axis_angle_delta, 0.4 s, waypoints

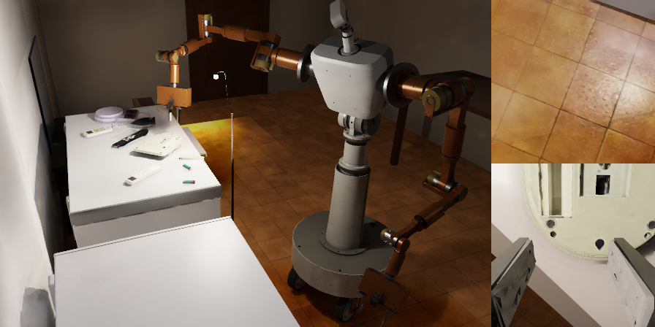R 554 -656 126, 14 8 -99, 43 -90 -1, 35. L 528 457 -315, 49 -1 -87, 0 -100 1, 84. Base. Head -53 46. Camera 1598 947 850, -61 -65 -45, -73 68 0

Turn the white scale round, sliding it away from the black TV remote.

right position: 5.4 4.0 -2.2; rotation: -0.48 0.87 -0.10 7.9; gripper: 3.5
left position: 0.0 0.0 0.0; rotation: -0.45 -0.80 0.39 0.1
base: 0.0 0.0 0.3
head: 0.1 0.0
